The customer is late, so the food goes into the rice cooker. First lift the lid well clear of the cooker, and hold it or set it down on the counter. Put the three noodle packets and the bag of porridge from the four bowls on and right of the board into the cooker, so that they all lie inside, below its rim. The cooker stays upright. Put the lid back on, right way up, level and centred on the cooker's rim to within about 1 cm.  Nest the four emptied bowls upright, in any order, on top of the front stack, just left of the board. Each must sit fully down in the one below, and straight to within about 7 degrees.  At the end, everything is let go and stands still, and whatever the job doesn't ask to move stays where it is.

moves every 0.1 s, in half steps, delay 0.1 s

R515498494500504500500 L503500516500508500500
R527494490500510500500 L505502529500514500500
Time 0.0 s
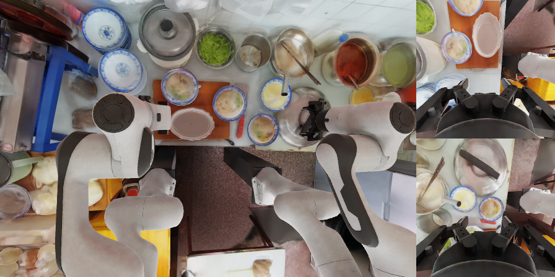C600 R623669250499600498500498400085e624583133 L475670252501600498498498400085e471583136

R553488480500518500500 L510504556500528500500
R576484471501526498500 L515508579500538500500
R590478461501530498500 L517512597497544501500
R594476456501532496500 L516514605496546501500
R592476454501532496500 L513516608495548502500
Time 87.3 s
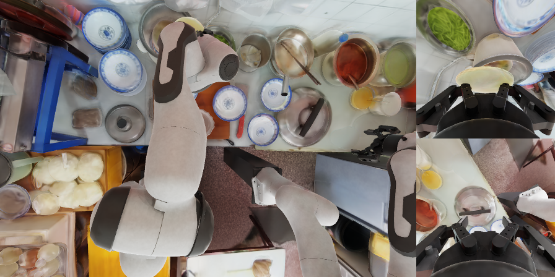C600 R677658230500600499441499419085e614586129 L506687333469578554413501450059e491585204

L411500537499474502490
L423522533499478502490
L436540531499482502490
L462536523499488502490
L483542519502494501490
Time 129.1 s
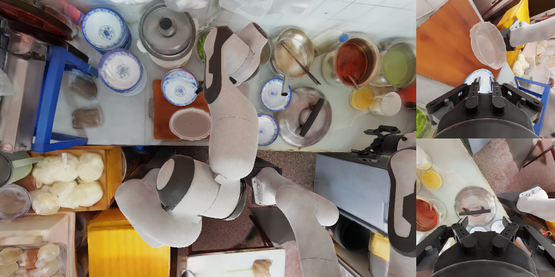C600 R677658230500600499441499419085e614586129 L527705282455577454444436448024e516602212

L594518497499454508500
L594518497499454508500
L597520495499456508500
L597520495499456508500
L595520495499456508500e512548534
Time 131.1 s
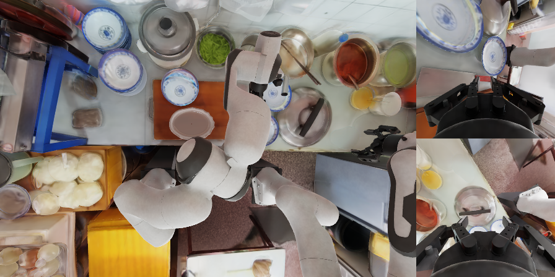C600 R677658230500600499441499419085e614586129 L592716268517574435517433428029e525616218

L526532492503478503500
L522528493503480503500
L517526493503482503500
L516526491502484505500
L514524490502484505500
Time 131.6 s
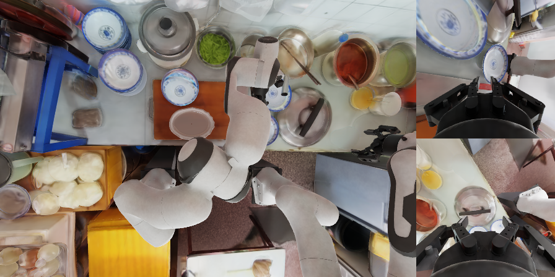C600 R677658230500600499441499419085e614586129 L597719266523574437524432430029e525616217

L516524491504486506500
L516524491505486504500
L509522493505488504500
L504518495503490503500
L499514497503492503500
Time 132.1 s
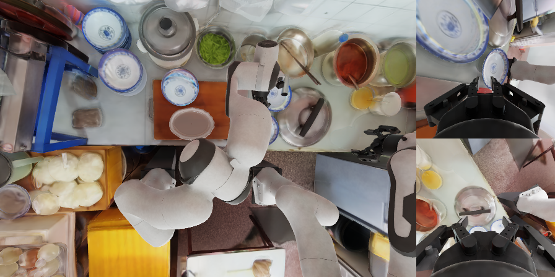C600 R677658230500600499441499419085e614586129 L600720265526574438527433431029e526616216

L496512499503494503500
L496512499503494503500
L496512499503494503500
L497510497503494503500
L499506496
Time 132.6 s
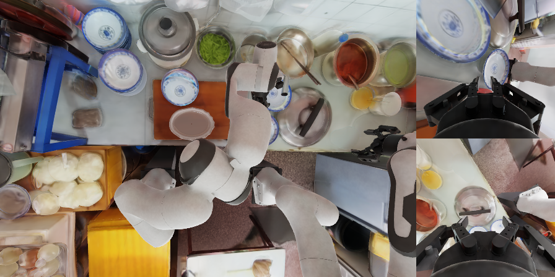C600 R677658230500600499441499419085e614586129 L600722265527575439529433431029e526616216

hold
hold
hold
L497500503
L496502505
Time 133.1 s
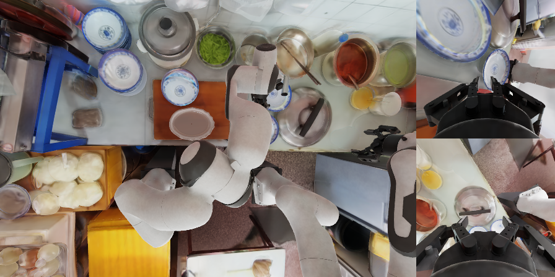C600 R677658230500600499441499419085e614586129 L600722264527575440531434431029e526615215

L499502504
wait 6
L504512495
L506522487
L510538476
L514552471
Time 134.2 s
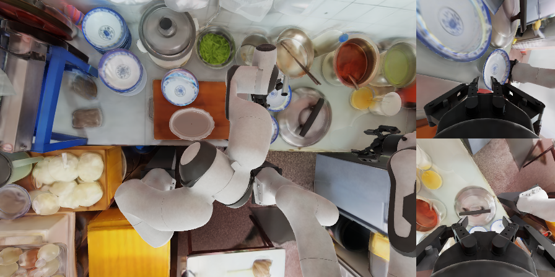C600 R677658230500600499441499419085e614586129 L600723263527575440531434432029e527615214

L514552471
L514548473
L511536481
L509528486
L507520492
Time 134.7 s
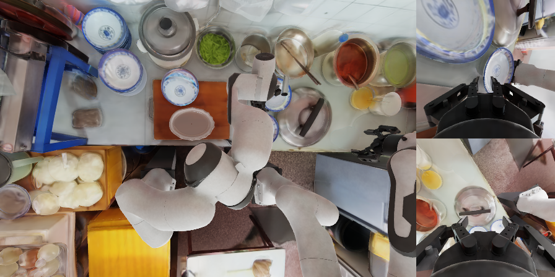C600 R677658230500600499441499419085e614586129 L602730259526575440532434432029e529617213

L506516494
L506514496
L506514496
L505512498
L505512498
L505512498501502498471
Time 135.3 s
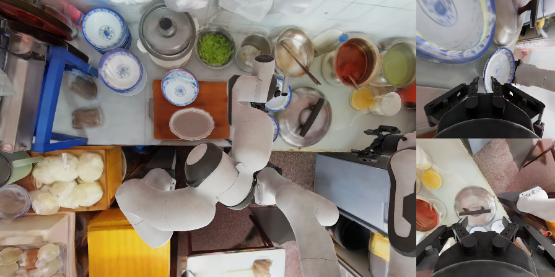C600 R677658230500600499441499419085e614586129 L602731258526575440532434432029e530617213

L505512498501502498471
L504510499501502498474
L502506501501502498483
L501502503501502498491
hold
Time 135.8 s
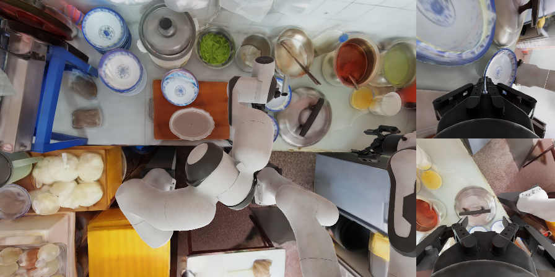C600 R677658230500600499441499419085e614586129 L603732257526576440531434431005e530617213

hold
hold
hold
hold
hold
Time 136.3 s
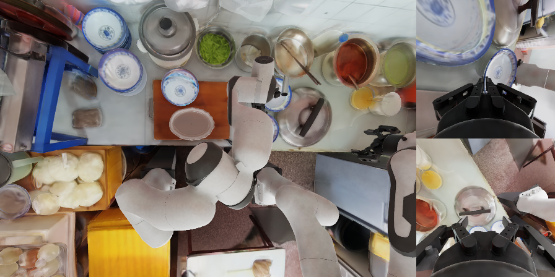C600 R677658230500600499441499419085e614586129 L603732257527575440530434431005e529617213

hold
L497466503
L496432505
L474398514499516502496
L451370519499532502496
L434374519495544502496
L426390519495552502496
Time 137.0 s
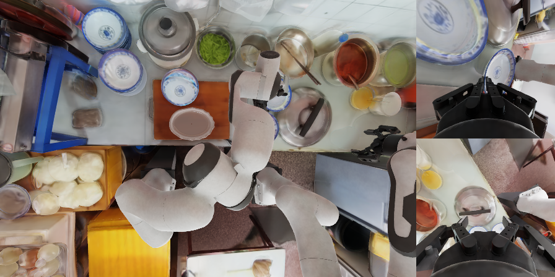C600 R677658230500600499441499419085e614586129 L599721261519577439522436426005e527615214

L421414519493554502496
L422432517493556502496e484510526
L422440517492558504496
L425446521494558504496
L425448521494558504496
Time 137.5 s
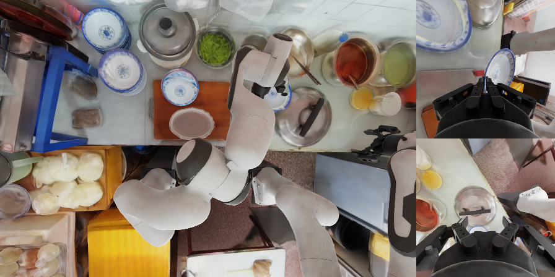C600 R677658230500600499441499419085e614586129 L585711266497577436495436423005e524615217

L427448521494558504496
L423448520494558506496
L421448519494558506496
L418448518494558506496
L414448515494556506496
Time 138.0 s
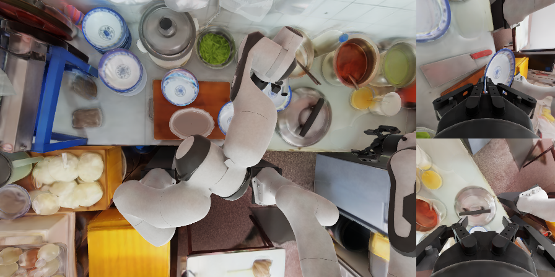C600 R677658230500600499441499419085e614586129 L571706272474577442467437430005e524616219

L411446512494554506496
L407442506494552506496
L401438499494550506496
L394434493495546507496
L388436487496544505496
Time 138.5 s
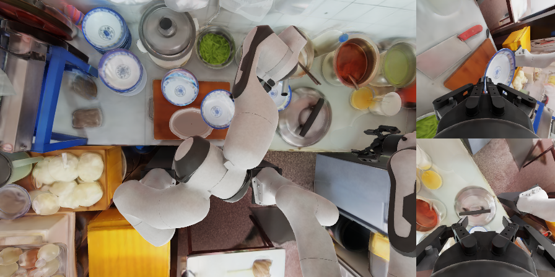C600 R677658230500600499441499419085e614586129 L557702279455576453447435445005e522613217

L386442486497542503496e447402446
L383448483497542501496
L381452478497542501496
L382454474497540501496
L381456471497540501496
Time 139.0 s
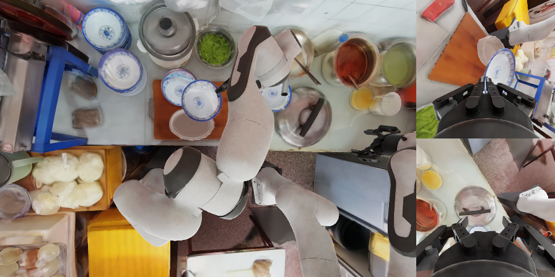C600 R677658230500600499441499419085e614586129 L539697283443576467435435462005e516602211

L381458469497540501496
L381458469499542502496
L381460471500542500496
L380462473500542500496
L381466478498542499496
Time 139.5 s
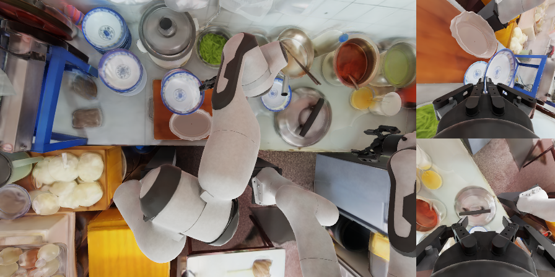C600 R677658230500600499441499419085e614586129 L521693284436575483428434480005e506591204

L379470481498542499496
L380476486498536499496
L381480488498530499496
L382482491499526497496
L384488498499522497496
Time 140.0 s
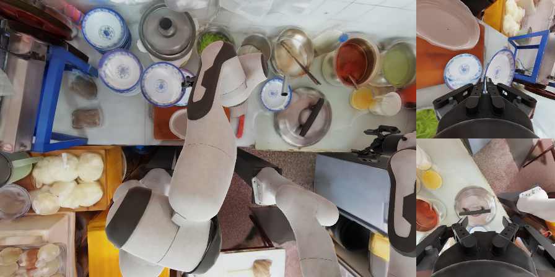C600 R677658230500600499441499419085e614586129 L502691287434575498425434498005e494584198

L385490502499518497496
L389492504499516497496
L393496509500514500496
L396498513500514500496
L398500513500514500496
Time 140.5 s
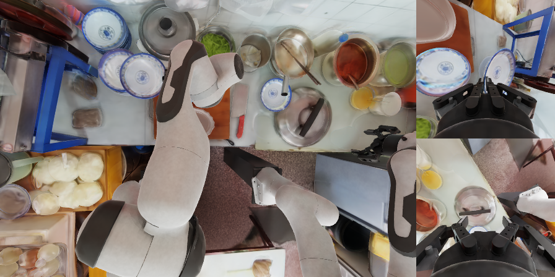C600 R677658230500600499441499419085e614586129 L484691293434575505425434506005e486581195

L400502514498512499496
L425498504498508499496
L434496502501508498496
L442496501501508498496
L444496502500508500496
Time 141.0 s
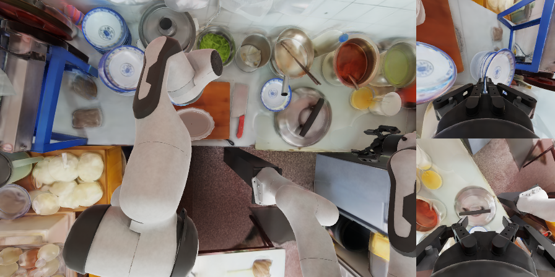C600 R677658230500600499441499419085e614586129 L471693298435575509426434511005e483580196

L448494497
L453494494500504500496
L458494494
L462494493500504500496
L465494492
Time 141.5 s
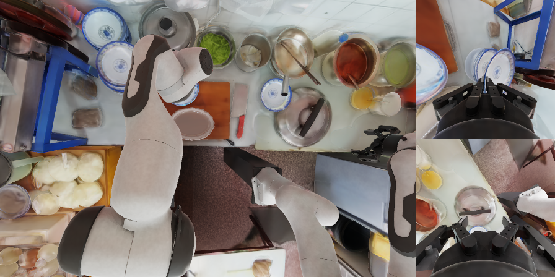C600 R677658230500600499441499419085e614586129 L465693301435575511426434513005e482580197

L467494493
L467496491500502500496
L467496493
L472496490500502500496
L476494490
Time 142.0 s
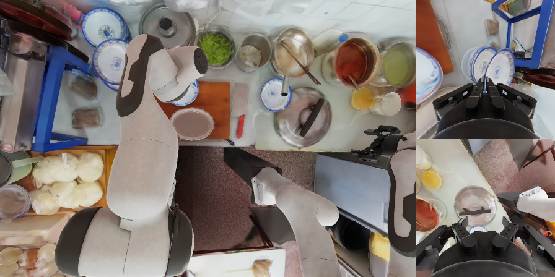C600 R677658230500600499441499419085e614586129 L462694302435575512426434515005e481580197

L481494487
L484494486
L486494487
L486494487
L488494487
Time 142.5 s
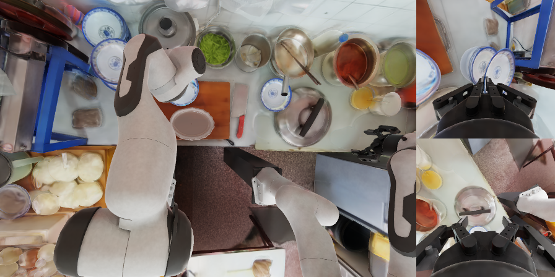C600 R677658230500600499441499419085e614586129 L460694302435575512427434515005e480580196

L491494489
L499494491
L502496494
L505498498
L504500499
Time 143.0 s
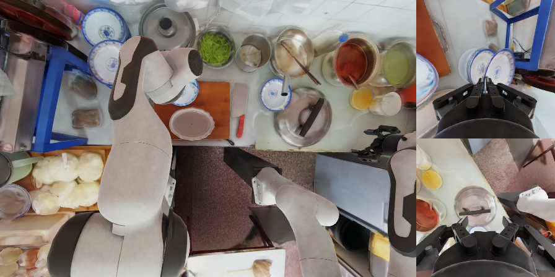C600 R677658230500600499441499419085e614586129 L459693300436575512426434515005e479580195

hold
hold
hold
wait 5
L497514501
L496528501
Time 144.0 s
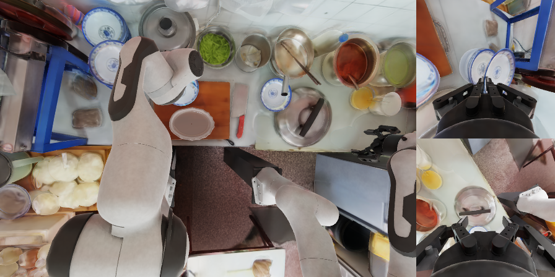C600 R677658230500600499441499419085e614586129 L459693300436576512426434515005e479580195

L494548500
L493564502
L494562504
L494554504
L495540507
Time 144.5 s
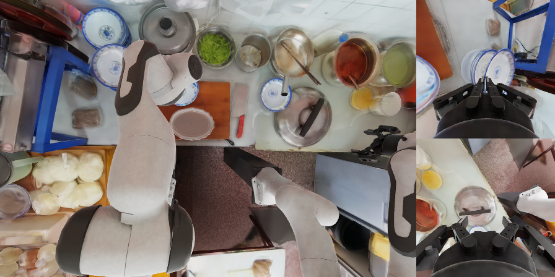C600 R677658230500600499441499419085e614586129 L459701299435575512426434515005e482581198

L495530507
L495522507
L495518507
L495512507
L495510507
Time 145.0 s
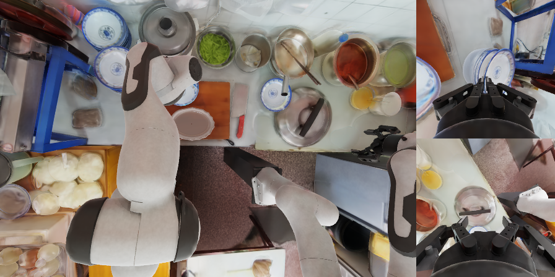C600 R677658230500600499441499419085e614586129 L459705299435575512427434515005e484582201

L491504507501500498514
L489502509501500498513
L489502509501500498512
L491502507
L514480503
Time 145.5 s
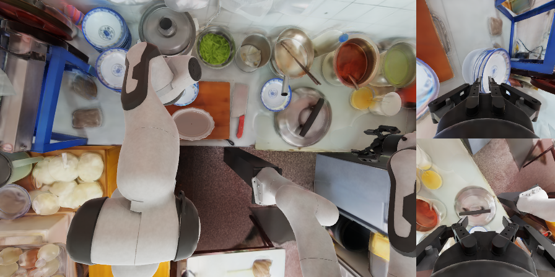C600 R677658230500600499441499419085e614586129 L458704299434574512427433515018e484582200

L537456498
L565452489501506496500
L586452477499512497500
L591462470499514497500
L592482460496518499500
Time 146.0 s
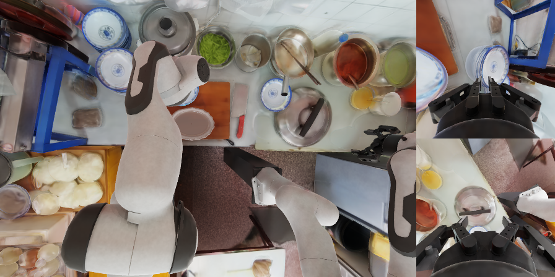C600 R677658230500600499441499419085e614586129 L469698300436575517428433517018e483581197

L590498455496520499500
L584508453496522499500
L584512453496524499500
L586512454496524499500
L585510456498524499500
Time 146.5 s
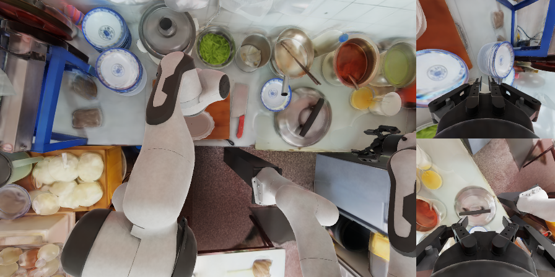C600 R677658230500600499441499419085e614586129 L486698295439575526431433529018e483579193

L587510456498524499500
L589510457499526497500
L587512458497526497500
L588512461497526497505
L588514461497526497505
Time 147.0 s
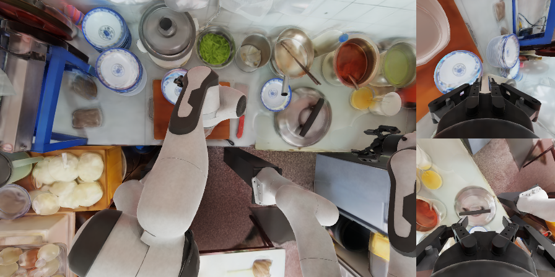C600 R677658230500600499441499419085e614586129 L503699289443574536438433540019e485579190

L587514462498526495500
L589516463498526495500
L589516463498526495500
L588516465497526497500
L588518465499526497500
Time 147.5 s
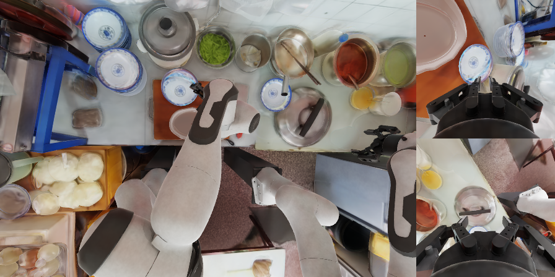C600 R677658230500600499441499419085e614586129 L520700284450574545445433550023e488579188

L590520466498526499500
L590524468496526499500
L591526468496526499500
L594528473496526499500
L595526476496528499500
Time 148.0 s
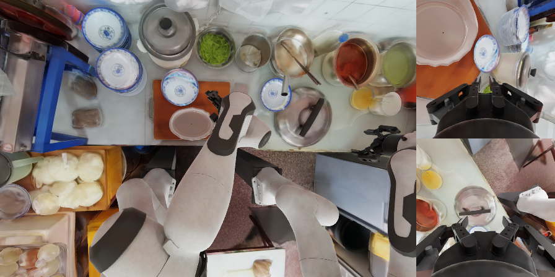C600 R677658230500600499441499419085e614586129 L536701277459575552453433558023e491579187

L598524479497528501500
L598524479497528501500
L600524480497528501500
L600526480496528501505
L600526480495528502505
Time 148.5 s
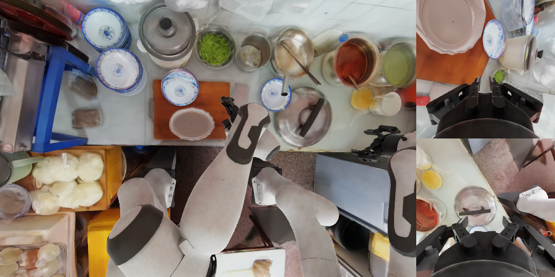C600 R677658230500600499441499419085e614586129 L553703272469574559463433565024e496581187

L600526480495528502500
L602526480495528502500
L603526478495528502500
L603526478495528502500
L605526479497530503500e545524522
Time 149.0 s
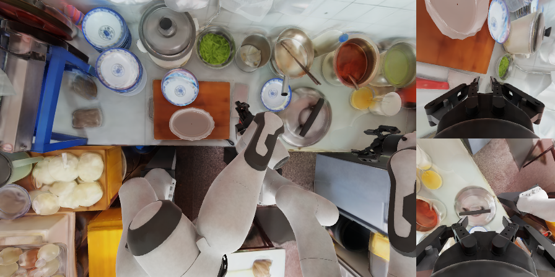C600 R677658230500600499441499419085e614586129 L571705267479575563475433570028e502583187

L605526479497530503500e545526524
L604530481495530502500
L601532484495528502500
L599536488493528502500
L601540489493528502500
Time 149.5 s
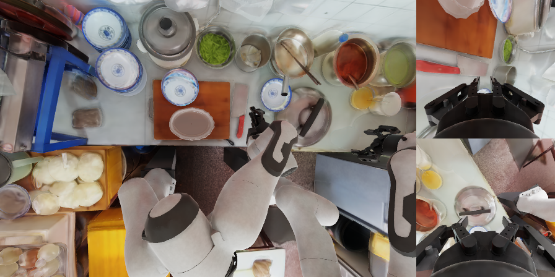C600 R677658230500600499441499419085e614586129 L588707262490574567488433573028e509587189

L601544489495528502500
L603548489495530502500
L605552490495530502500
L603554491495530502500
L578546495495522502500
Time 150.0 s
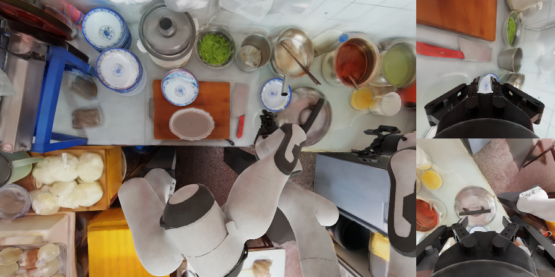C600 R677658230500600499441499419085e614586129 L604712259501574567501433574028e516592191

L571546497495520502500
L564542499496518501500
L564540499496518501500
L556536498496514501500
L549534498496512501500
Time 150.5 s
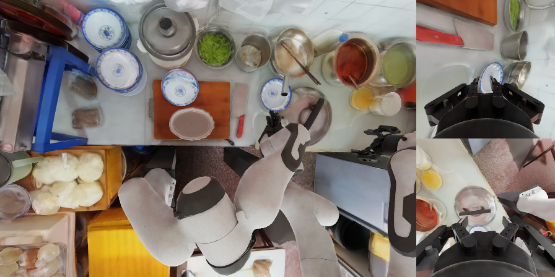C600 R677658230500600499441499419085e614586129 L614716259507574567508433574028e522597193

L544532496496512501500
L539530497496512501500
L535528497495510502500
L535526497495510502500
L535526497496510501500
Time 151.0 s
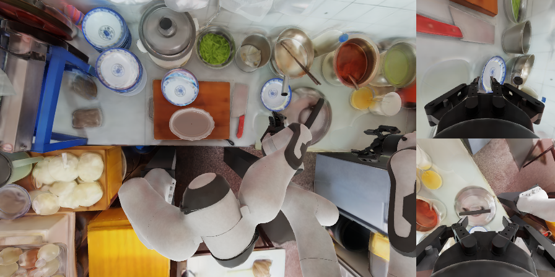C600 R677658230500600499441499419085e614586129 L618719258510574567512433573028e525599194

L533526497496510501500
L527524497496508501500
L522522499494506500500
L518518498494504500500
L515516499494504500500
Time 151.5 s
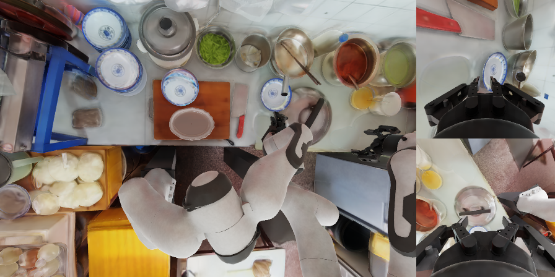C600 R677658230500600499441499419085e614586129 L621720258512574566514433573028e527601194

L513516498496504501500
L513516498496504501500
L511514499
L508512501
L504506501
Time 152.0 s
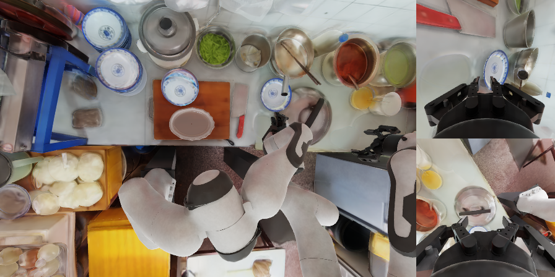C600 R677658230500600499441499419085e614586129 L622722258513575565515433573028e527602195

hold
hold
hold
L497498497
L497498497
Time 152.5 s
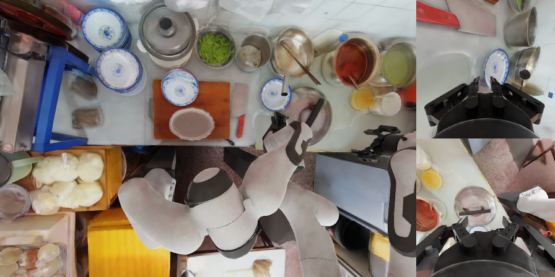C600 R677658230500600499441499419085e614586129 L623722258513575565515434574028e528603196

L496498499
L496498499
L496498499
L496498499
L496498499
L496498499
L496498499
L496498499
L496498499
L496498499
L496498499
L499510508
L500522517
L505538529
L510554539
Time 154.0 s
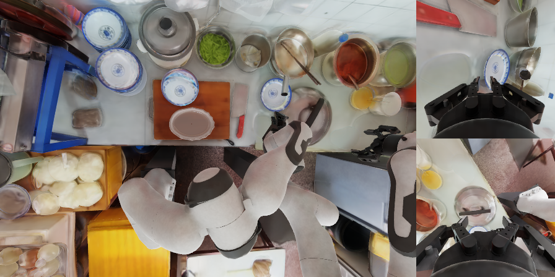C600 R677658230500600499441499419085e614586129 L622723259512575565515434574028e528604196

L517556542
L524552542
L525542536
L527532531
L525524526
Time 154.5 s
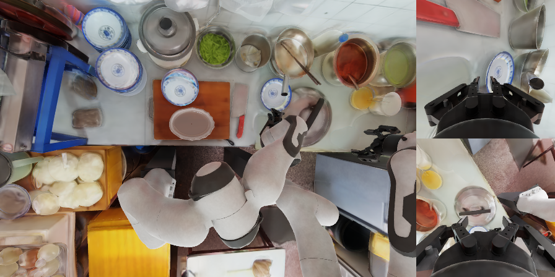C600 R677658230500600499441499419085e614586129 L621730263510576564514436575028e531608199

L524518521
L523516519
L521514518
L519512517
L518512517
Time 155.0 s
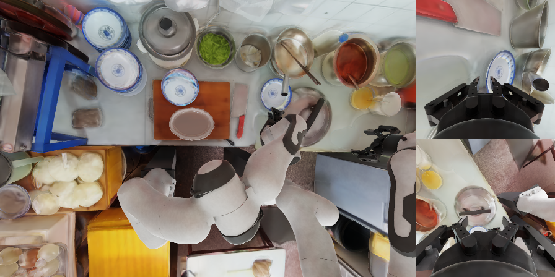C600 R677658230500600499441499419085e614586129 L622731264511576564514435575028e532609200

L518512515503504499473
L514510513501502498473
L512508508501500498476
L507504505501500498484
L504502501501500498493
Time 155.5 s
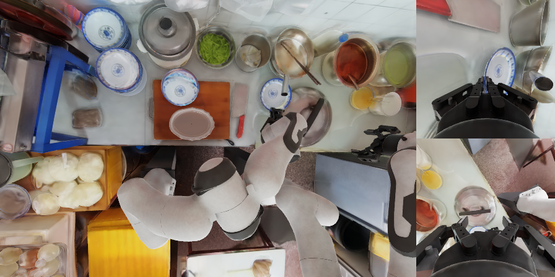C600 R677658230500600499441499419085e614586129 L625733267512576564515435574005e533611201

L501502498500500500495
L499502497500498500495
L499502497500498500495
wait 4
L483474494
L467446493500496500495
L437440487500494500495
L409436481500492500495
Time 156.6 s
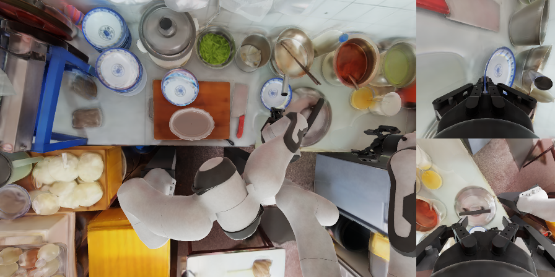C600 R677658230500600499441499419085e614586129 L624732266512575564514434574005e531610200

L389436478500490500495
L379434477502490501495
L375432476502490501495
L376432474502492501495
L379426477502486501495
